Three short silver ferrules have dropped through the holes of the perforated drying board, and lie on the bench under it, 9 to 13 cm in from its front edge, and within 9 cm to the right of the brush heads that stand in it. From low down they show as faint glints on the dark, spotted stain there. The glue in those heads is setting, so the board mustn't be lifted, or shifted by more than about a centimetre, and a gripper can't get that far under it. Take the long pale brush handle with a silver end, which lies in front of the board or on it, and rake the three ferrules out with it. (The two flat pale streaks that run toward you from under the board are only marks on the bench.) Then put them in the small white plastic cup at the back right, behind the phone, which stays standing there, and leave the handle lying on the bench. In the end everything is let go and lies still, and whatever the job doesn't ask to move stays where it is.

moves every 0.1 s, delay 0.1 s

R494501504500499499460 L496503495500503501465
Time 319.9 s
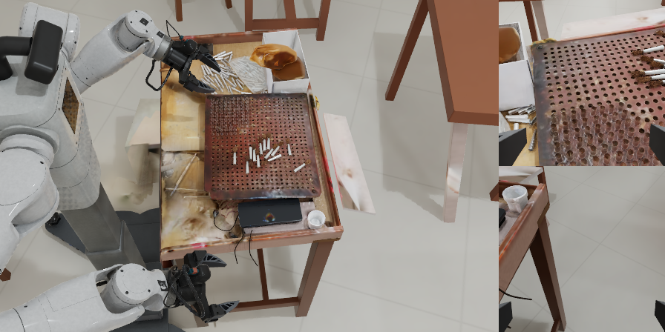C557 R491766340576558527533501406089e381688287 L479761493582556486482500402090e359752469

R488501508501497498460 L491506489500506502465
R472504519502495496460 L480513477501513504477
R460505527503493493464 L471519467502519505495
R450508533504491493476 L466524461503522507500
R447509534504490493490 L464525459503523507500
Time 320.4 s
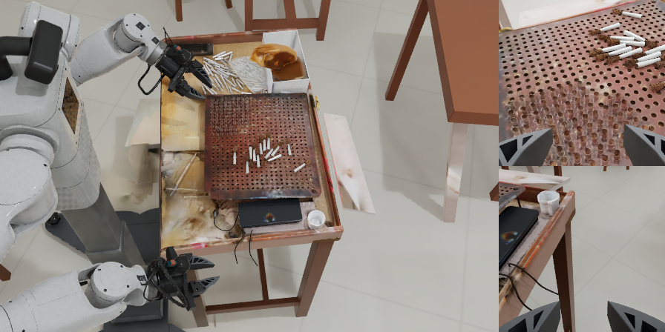C557 R479766348579550536542500409026e377686289 L471766483574560470462501407056e353748472

R446509535505490494500 L463524458503523507500
R447510534505491494500 L462525459504523507500
R451514536505492494500 L468529462504524505500
R454520538505492495500 L473533466504525504500
R461525540504492496500 L484540477502524503500
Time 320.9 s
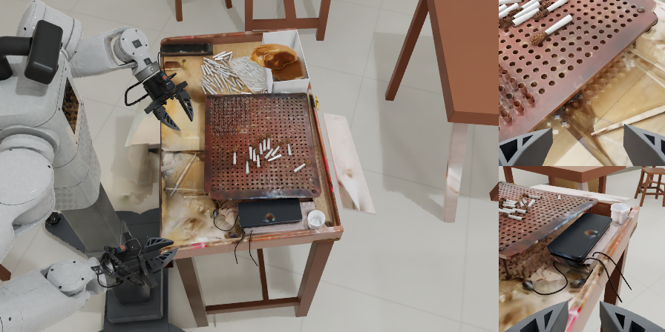C557 R455770366578535552556499417021e377687289 L455779462551569448428501431056e345740481

R465530540504493497500 L494542484501524502500e525499540
R467533543504492497500e458556518 L501533493501517501500e525499536
R469537545505495496500e432562531 L503520497501511500500
R476534543505498496500 L502509498500505500500
R481530535504498497500 L502502499
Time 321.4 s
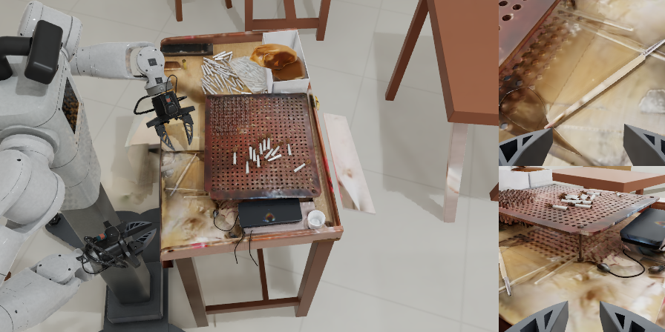C557 R438784386573525563565499424021e373708293 L452794456532571437411500455056e352739494

R486521524503499498500 Le502496509
R491514515 Le502494510
R497506507 L498501501
R499502502 L498501501
hold
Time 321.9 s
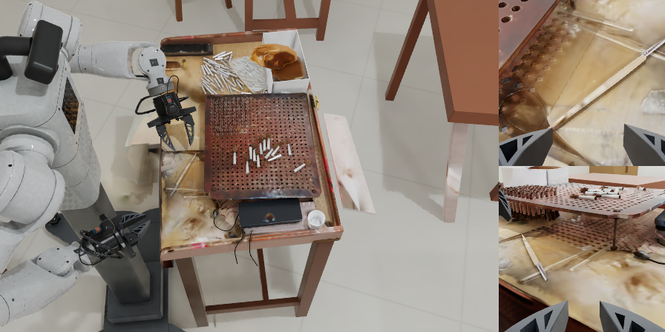C557 R433792395573521565566500425021e364720302 L453794456531570436410500456056e353738496

hold
hold
hold
hold
hold
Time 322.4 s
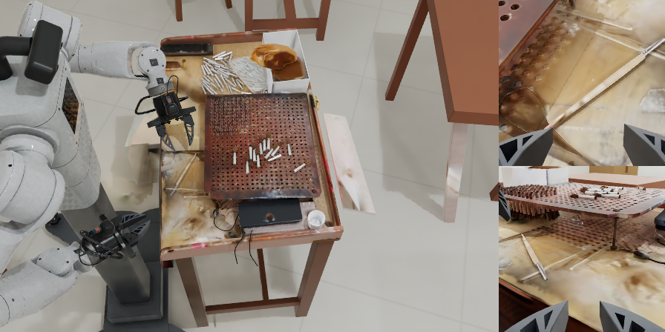C557 R433792395573522565566500425021e364720302 L452794456531570436410500456056e353739496

hold
L502503496
L504506493
L508511487500498500500
L512514483
L510511484500498500500
L508507489
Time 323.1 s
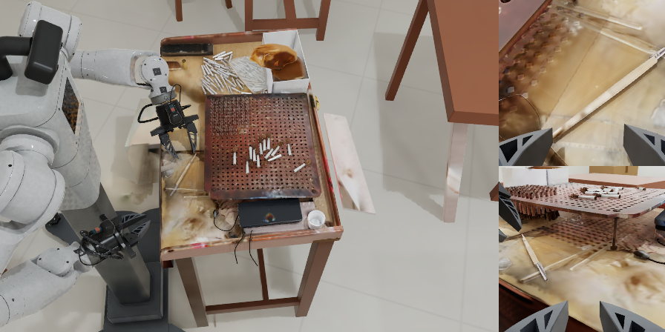C557 R433792395573521565566500425021e364720302 L455799451532571437411500454056e355741495

L504505494
L502506497
L502506499
L502505499
L502503499
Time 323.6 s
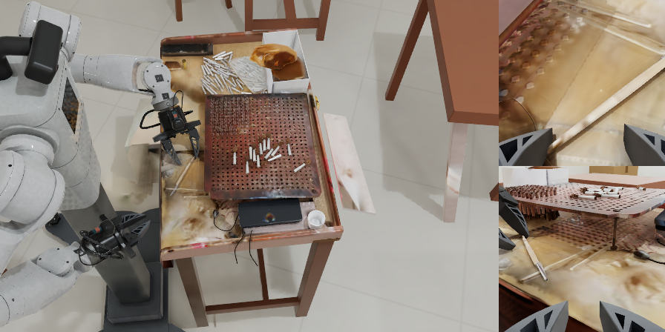C557 R433792395573521565566500425021e364720302 L456802449533571438412500453056e357742493

L501501500
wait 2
L500500500
L500499500
L498499503500501500495
L495500505500503500495
L492500508500505500489
L490500509500506500492
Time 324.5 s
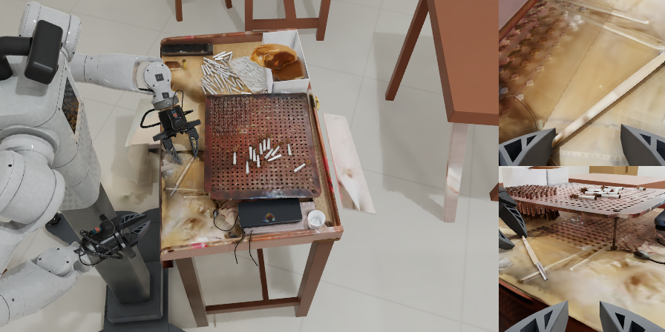C557 R433792395573521565566500425021e364720302 L456803450531571437410500456050e357742494

L488500510500507500486
L486500509500508501490
L485500508500508501485
L486500507500508500490
L486500505500507500486
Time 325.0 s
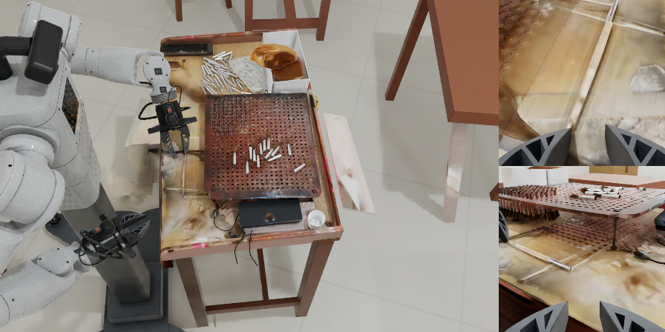C557 R433792395573521565566500425021e364720302 L449803454523570433405500468029e357739499

L487500504501507500491e501489515
L489500502500506500490e502488515
L491500501500505501495
L495500499
L497500499
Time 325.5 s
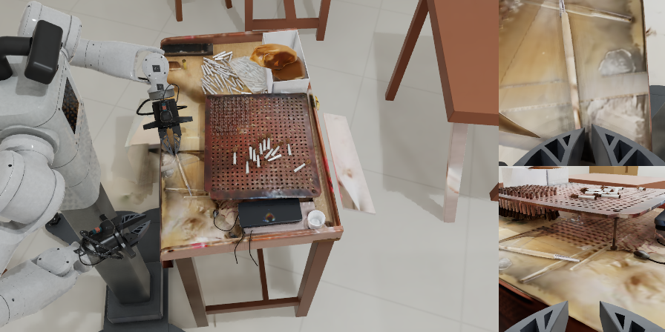C557 R433792395573521565566500425021e364720302 L445803456516571431403500477014e357735504

hold
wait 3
L500496498
L500492498
L504493496500495499508
L508496495500489499508
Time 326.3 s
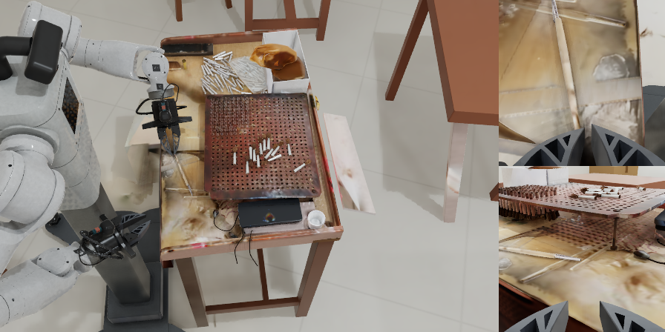C557 R433792395573521565566500425021e364720302 L444801455516571431403500477015e357735504

L507500494500489500506e490500492
L505503495500492500500e493500494
L502504497500496500500
L501504498
L501503500
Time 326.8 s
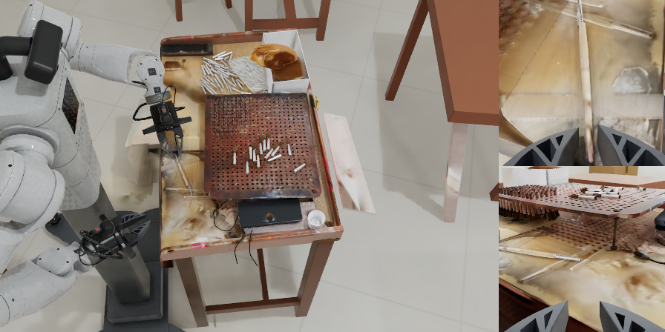C557 R433792395573521565566500425020e364720302 L447802453525571434406500465022e354735501

L501502500
L502500500500500499478
L502500500500500500478
L502500500500499500489
L502500501
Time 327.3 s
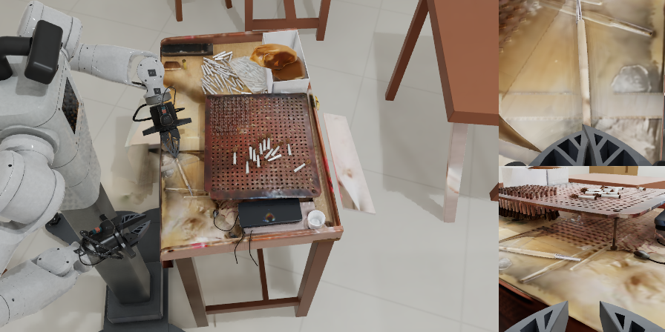C557 R433792395573521565566500425020e364720302 L447803453525571434406500465003e353735500

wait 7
L500496500
L500493500500498500498
L501493501500491500498
L501495502499485500498
L499497503499482500498
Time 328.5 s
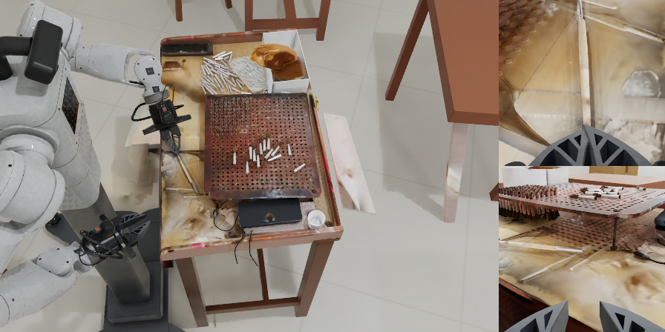C557 R433792395573521565566500425020e364720302 L448801454531571437410500456003e350735498

L499499504499480500498
L498500503499479500498
L498500503499479501498
L499499502499479501498
L500499502500479500498
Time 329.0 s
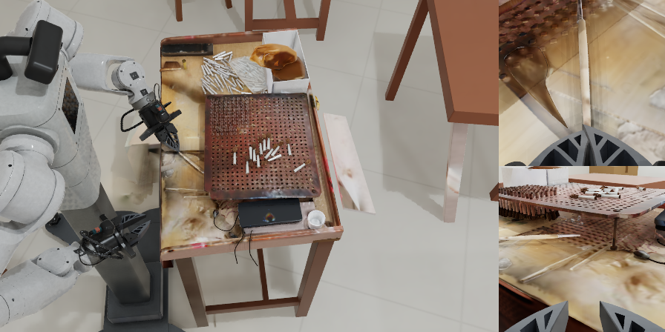C557 R433792395573521565566500425020e364720302 L449801457552571452432500426003e338733483

L500499502500479500498
L500500500499480500498
L501500500499480500498
L501500500499479500498
L501499499498479500498
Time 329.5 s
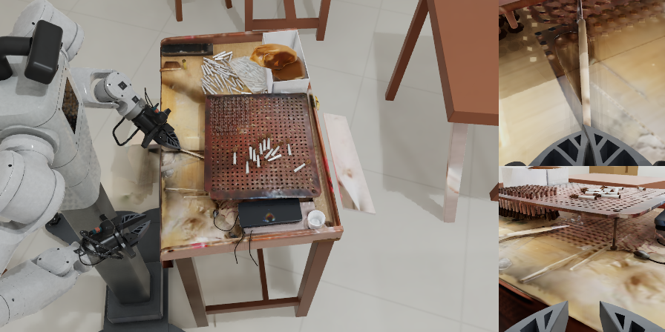C557 R433792395573521565566500425020e364720302 L449801460566571476464501407003e331730464

L501500499498479501498
L502500500499480501498
L503499499499481500498
L502499498499487500498
L501499497499492500498
